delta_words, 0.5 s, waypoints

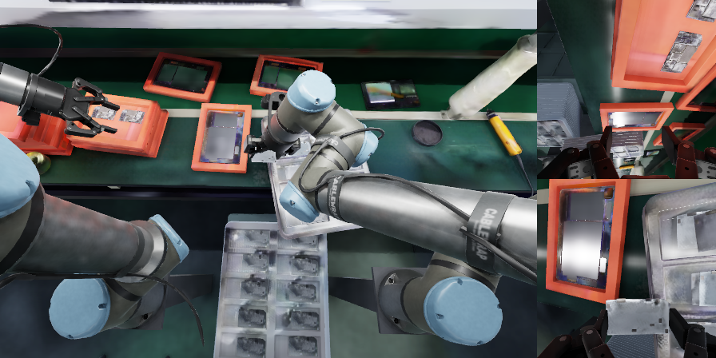R -14 662 312, -29 95 6, 95 29 8, 73. L -406 577 377, 62 78 9, -4 -9 100, 63. Camera 751, 0 94 34, 100 0 0

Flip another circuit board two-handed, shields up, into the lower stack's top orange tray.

R left 25 up 19 away 7 tipleft 1 close 11 L right 6 up 26 near 19 tipnear 4 ccw 1 tipright 22 close 1
